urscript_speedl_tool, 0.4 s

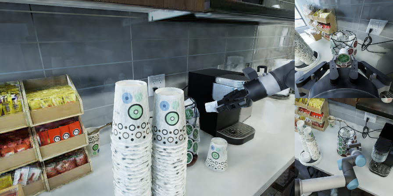R 271 245 625, -81 53 25, 29 0 96, 44. Camera 503, -1 31 95, 100 3 0

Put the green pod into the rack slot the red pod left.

speedl(in_tool([0.027, 0.002, 0.077, 0.00, 0.00, 0.00]), a=5)
rq_move(166)
